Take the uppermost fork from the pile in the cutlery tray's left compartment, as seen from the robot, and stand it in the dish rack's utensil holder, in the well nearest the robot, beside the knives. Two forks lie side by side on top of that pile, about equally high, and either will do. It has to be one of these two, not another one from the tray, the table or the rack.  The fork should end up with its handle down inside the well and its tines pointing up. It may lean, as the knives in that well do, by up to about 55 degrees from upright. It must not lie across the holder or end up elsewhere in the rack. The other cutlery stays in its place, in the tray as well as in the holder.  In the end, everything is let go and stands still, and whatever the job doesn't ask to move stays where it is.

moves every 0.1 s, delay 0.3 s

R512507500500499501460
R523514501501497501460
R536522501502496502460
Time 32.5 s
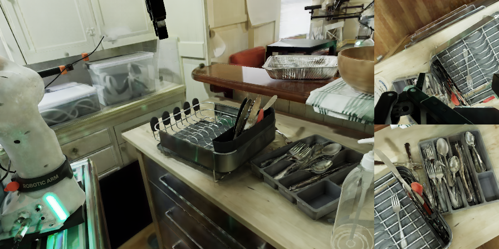C525 R482517405508600502481499598087e361460373

R544526501502494502460
R548527502502494503460
R538518502502495503461
R539515504502495502471
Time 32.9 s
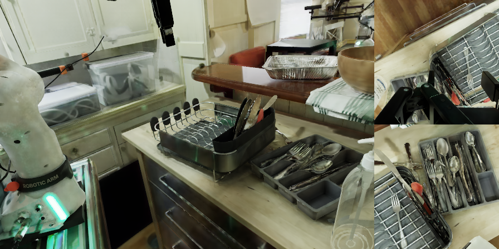C525 R487521405508600503480499598059e365458374

R541514505503494502480
R545517505503494502490
R537512504503495502500
R539515504503495502500
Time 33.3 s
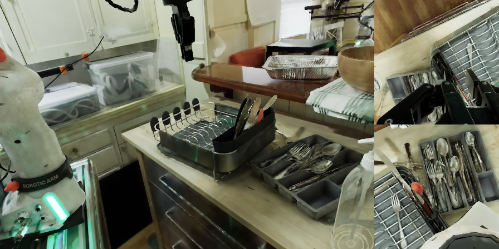C525 R497529405505600504476498597021e376454376

R542516505503494502500
R546519505503494502500
R538514504503495502500
R541516504503495502500
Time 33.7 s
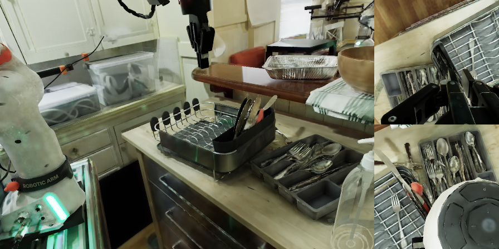C525 R506535405503600505472496596015e387452379

R543517505503494502500
R548520505503494501500
R539515504502495501500
R541517504502495501500
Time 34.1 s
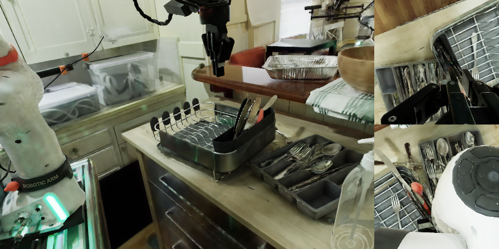C525 R515541406500600507469493595015e398452382

R543518505502495501500
R548520505503494501500
R539516504503495501500
R541518503503495501500
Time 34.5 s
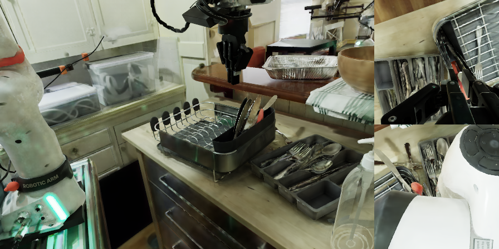C525 R524548406498600508465492593015e409453385

R543520503503495501500
R548522503503494501500
R540517502502496501500
R541520501502495501500
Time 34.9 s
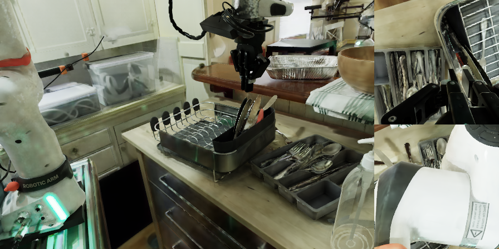C525 R533554408496599510462489592015e420457389

R542522502502495501500
R546524503503495501500
R537518502503496501500
R538521504503495502500
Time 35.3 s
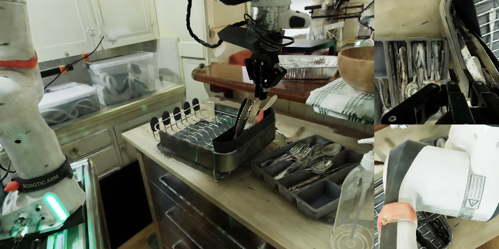C525 R543561408494599511459488590015e431461392

R538523505503495502500
R541526507504494503500
R532519506503495503500
R530523507503496503500
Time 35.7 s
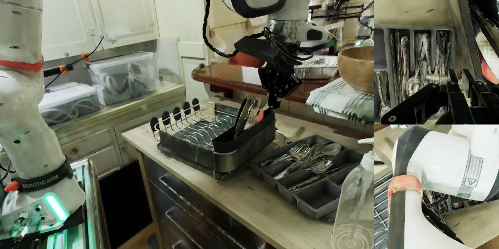C525 R552569409494599511456487589015e441468394

R529527508503496502500
R529531510504496502500
R524537512503497502500
R519541514503497501500
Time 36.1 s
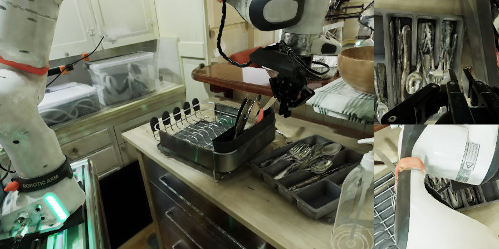C525 R560577410492599511454486587015e450476396

R515541515503498501500
R513541515503498499500
R512537514503499499500
R511532512503499498500
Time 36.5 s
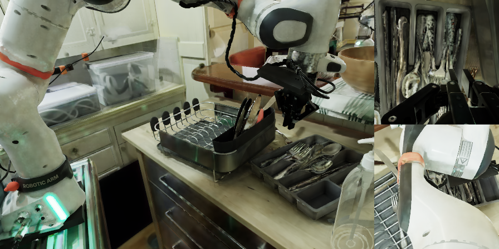C525 R564589413489599512452484587015e457484397

R511523510503499498500
R510518509503499498500
R509514508502499498500
R508512507502499498500
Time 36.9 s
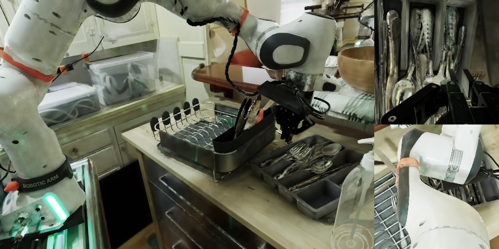C525 R564601416488599512452484586015e461489399

R508510507502499498500
R508509506
R507508506
R507508506
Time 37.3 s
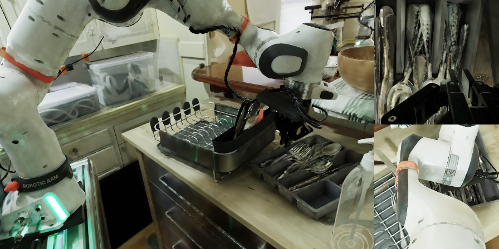C525 R564606418488599512452484586015e462492400

R507508506
R507506506
R507503505
R507500505
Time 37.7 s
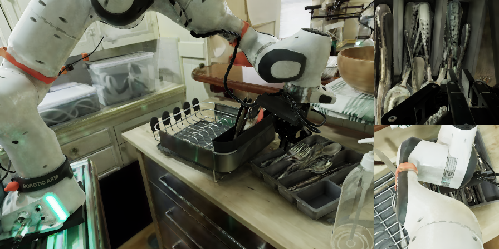C525 R564609418488599512452484586015e463493400

R507498504
R507498503
R505499502
R503500501
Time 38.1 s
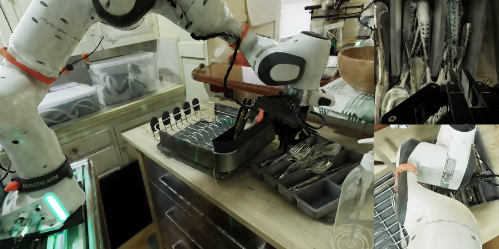C525 R564611419489599513452484586015e463494400

R502501500
hold
hold
hold
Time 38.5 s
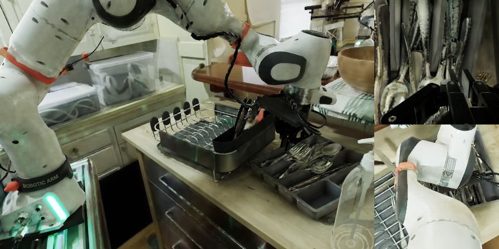C525 R566610420490599514451483586015e464494400

hold
hold
hold
hold
hold
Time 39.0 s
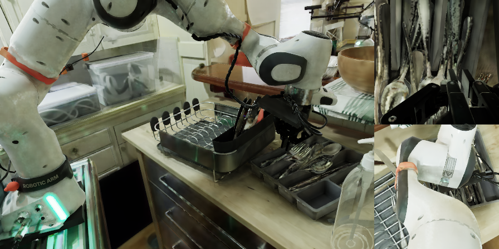C525 R566610420490599514451483585015e464495400

hold
R498504501
R497509501500499501500
R496514501
R497517501
R498517501
R499515501
R500512501
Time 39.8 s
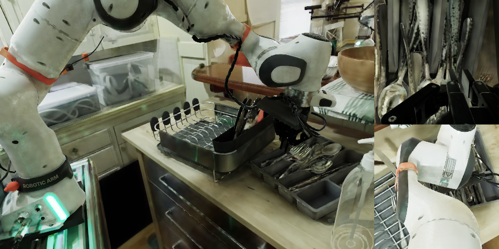C525 R565612420489598514451482585015e464495400

R500511501
R501510501
R501510501
R501508501
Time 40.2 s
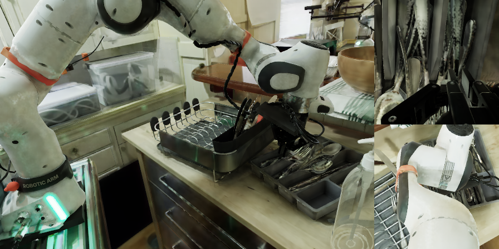C525 R564617420488598514450482585015e465497400

R501505501
R501503501
R502501500
hold
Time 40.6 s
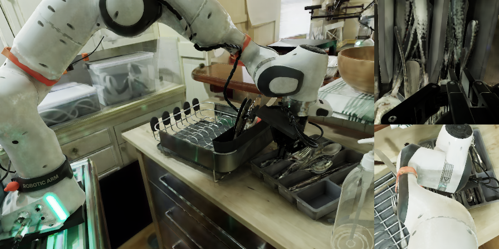C525 R564619421488598514450482585015e466498401

hold
hold
hold
hold
hold
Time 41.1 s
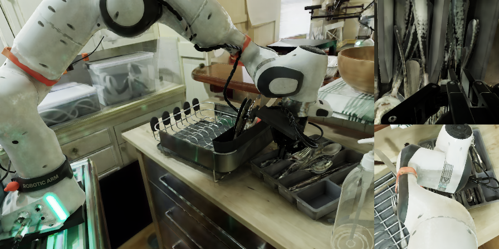C525 R564619421489598514450482585015e466499401

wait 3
R500500500500500500484
R500500500500500500484
R500500500500500500487
R500500500500500500492
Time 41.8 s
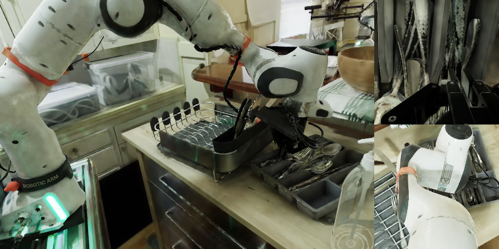C525 R565619421489598514450483585014e466499401

R500500500500500500492
R500500500500500500492
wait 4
R500494500
R500488500
R499478500
R498469500
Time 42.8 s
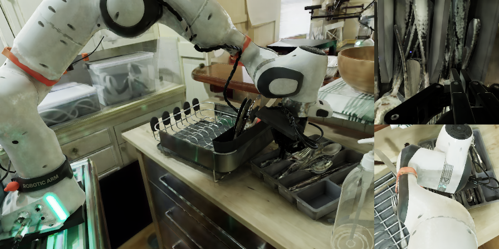C525 R565619421489598514450482585008e466499401

R496458498
R494450497
R493442494
R493437491
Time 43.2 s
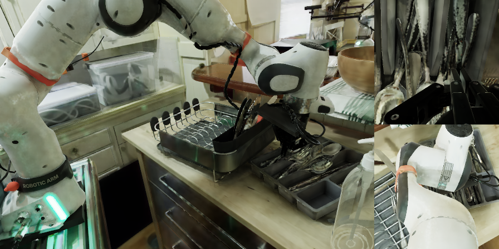C525 R567616421491599514450483585008e465497400

R490433485499499502492
R487431480500498502492
R477430472502494500492
R468431466504491500492
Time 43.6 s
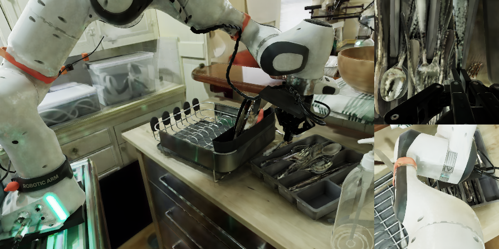C525 R568601422492598516449482584008e462491399

R455435462507488498492
R444439461510486498492
R448458474509489499492
R445468480509489499492
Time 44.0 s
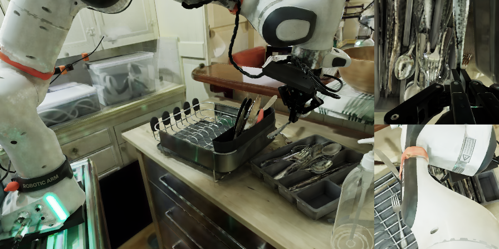C525 R568582415494598519444481581008e456482395

R445475485510488499492
R445479487510487499492
R443480484511487498492
R443480483511487497492
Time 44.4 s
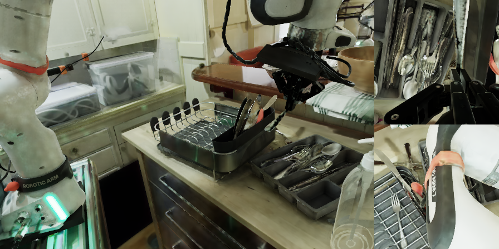C525 R560568405496596527434477572008e446471388

R444482485511488497492
R453486491508491499492
R457489495507492499492
R461492498506493500492
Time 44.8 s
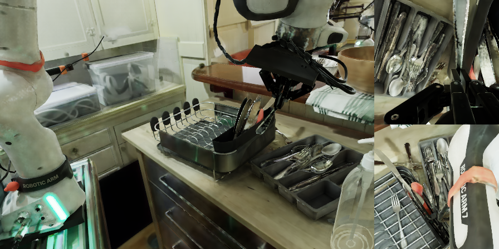C525 R550564399496593536425473560008e438465385

R464494499506493500492
R466494498505494500492
R469494498505495500492
R471494498505496501492
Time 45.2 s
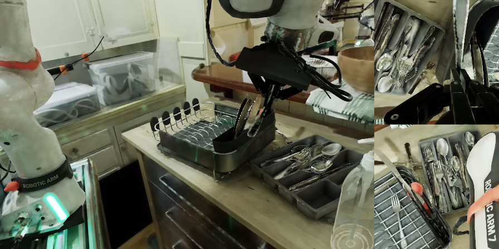C525 R543561396496591542419472552008e432462382

R471494498504496501492
R472494498504496501492
R473494499504496501492
R476494500503497501492
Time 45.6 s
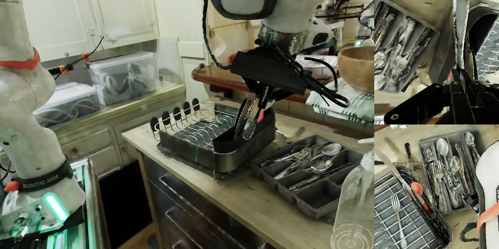C525 R539560395496589545416472547008e430460382

R478495501503498502492
R480496502
R481496502
R482497502
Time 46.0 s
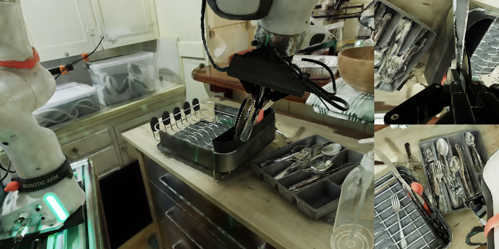C525 R536560394495588547415472544008e428460381

R482496502
R485496501
R489497501
R494498500
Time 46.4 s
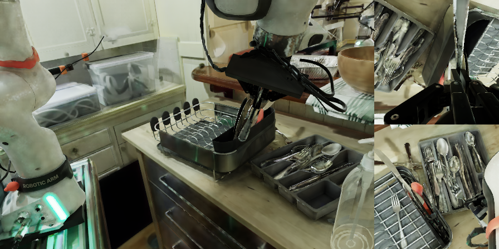C525 R535560394494588548415471543008e428459381

hold
hold
R502501500
R503501500
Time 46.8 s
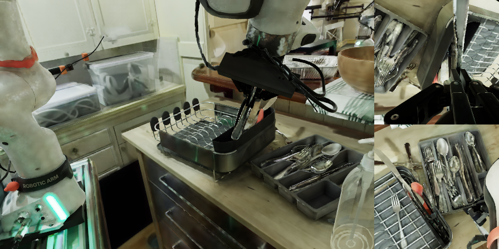C525 R531559394493587549415469542008e425458381

R503501499
R503501499
R503501500
R503501500
R503501500
R503501500
R500500502502497498492
R498498503505493497492
R493495505509488494492
R488493506512484493492
R486492506513482492492
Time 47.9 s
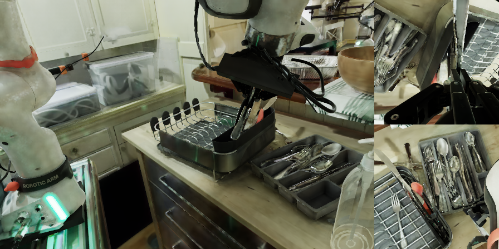C525 R531559395493587550414470541008e425458381

R484492506514481492492
R484492507514480492492
R484492508514480492492
R485493508514480492492
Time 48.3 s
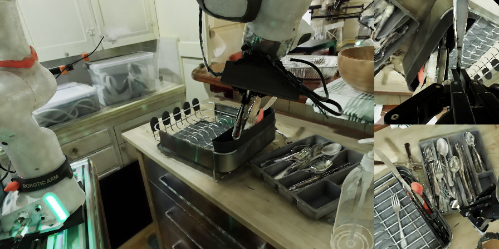C525 R528556397491581558407473523008e425458380

R486492508515480492492
R486492508515480492492
R487492508515480491492
R487493508515479491492
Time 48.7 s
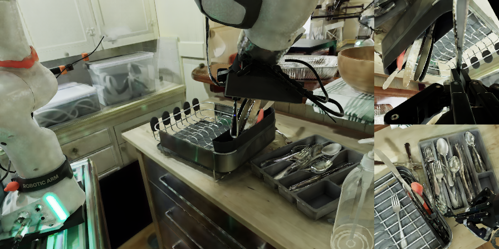C525 R523554399485573567402479500008e425458379

R486493508515479492492
R486494509515479492492
R486495509515480492492
R484497510515480492492
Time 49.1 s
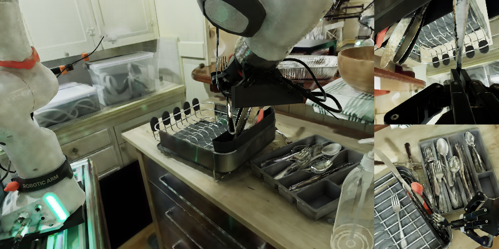C525 R518552402477564573403490478008e428459378

R483498510514480492492
R482503511514479492492
R482507510514479492492
R485521507512482494492
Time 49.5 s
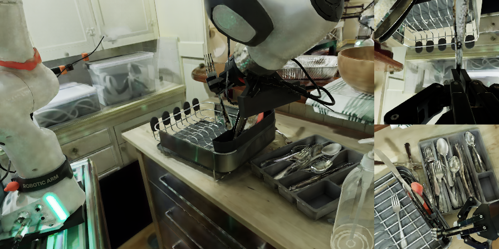C525 R512551405467555577409504458008e431461377

R489535503509485496492
R494544498505490498492
R497548494502493500492
R500547492499496500492
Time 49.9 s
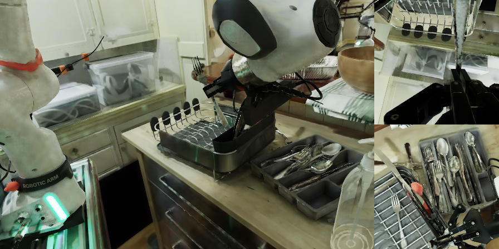C525 R507553409458547577419519444008e435464376

R502544491498497500492e519516485
R502531493497498500492e511511485
R503527493497498499492
R504524493497498499492
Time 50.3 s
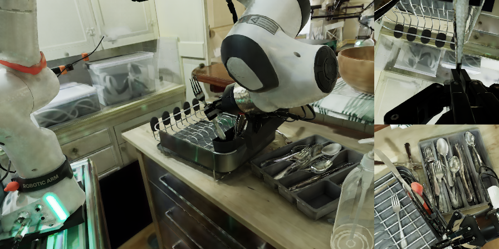C525 R506566409454543577423523441008e442468375

R504521494497498499492
R504520495497498499492
R504520496497498500492e507509487
R504518496496498500492e506509485
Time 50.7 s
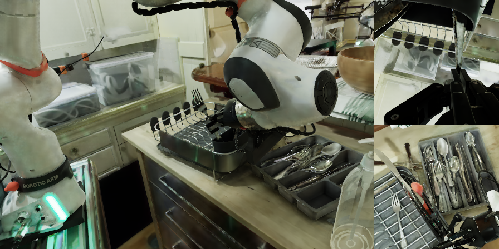C525 R506573408454543578422523441008e445471371

R503516495497498500492
R504514495496499500492
R504514495496499501492
R504514496496498501492
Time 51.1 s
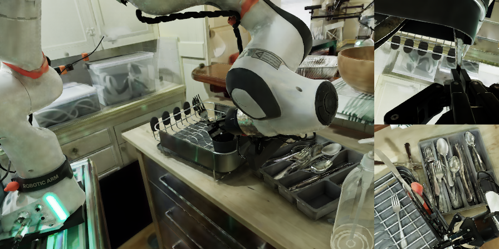C525 R507578408454543577423524441008e447473369

R504514497496498501492e504508486
R503511497496498501492e503507487
R503508497496499501492
R503506496496500501492
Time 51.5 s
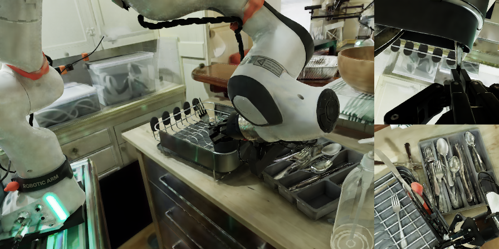C525 R508580407454543577423524441008e448475367

R502505497495500501492
R501505498495499502492
R501505498495499502492
R501504499496499502492
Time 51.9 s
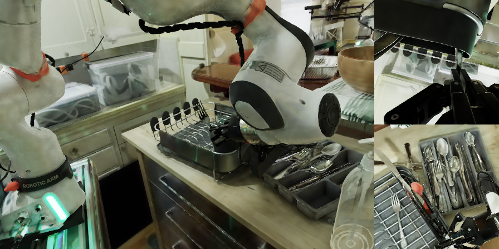C525 R508581407454543578424525441008e448476365

R501503499
R501502499
hold
hold
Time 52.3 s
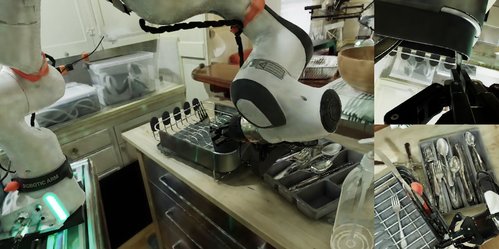C525 R508582407452545575424522439008e448476364

hold
hold
hold
hold
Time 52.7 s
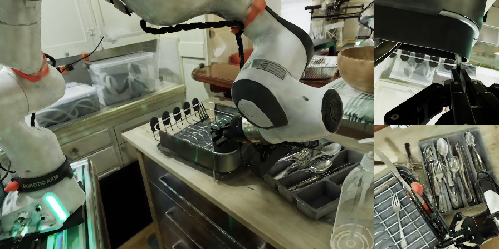C525 R508583406452546575424521439008e449477364

R499499500500500499522
R499499500500500499522
R499499500500500500521
R499499500500500500512
hold
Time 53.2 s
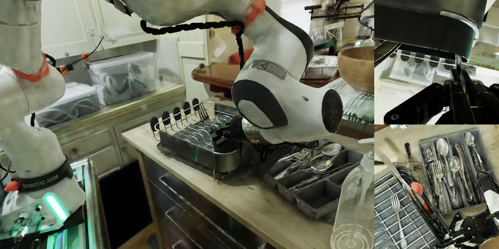C525 R508583406452545575424521439013e449477364

hold
hold
hold
hold
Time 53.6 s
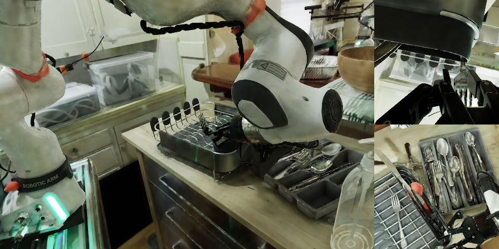C525 R508583406452546575424521439030e449477364

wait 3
R502495495
R506492489
R510483482
R513475476
R513466474e494501484
R513461475e493500483
R511454479
R510449482
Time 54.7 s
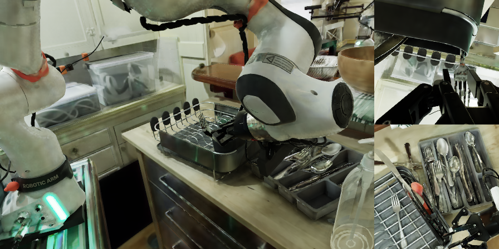C525 R511579403453546575424522439030e448477363

R506462489
R502477494
R499491499
R498498501
